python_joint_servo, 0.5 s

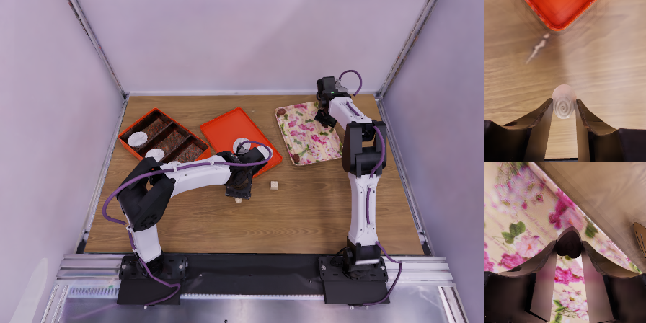R joints 5 136 112 -36 22 31, 555 -301 48, 49 -33 -81, -53 -85 2, 28. L joints -52 104 69 -42 -14 -41, 231 43 57, 33 -4 -94, -16 -99 -1, 26. Camera -192 11 952, 53 2 -85, 1 -100 -2
right.servo_j([0.081, 2.381, 1.958, -0.628, 0.380, 0.544])
right.gripper.move(0.028)
left.servo_j([-0.912, 1.818, 1.207, -0.725, -0.236, -0.707])
left.gripper.move(0.026)

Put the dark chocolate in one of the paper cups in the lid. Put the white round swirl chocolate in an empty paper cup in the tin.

right.servo_j([0.273, 2.037, 1.661, -0.549, 0.185, 0.240])
right.gripper.move(0.023)
left.servo_j([-0.558, 1.690, 1.317, -0.935, -0.220, -0.632])
left.gripper.move(0.015)
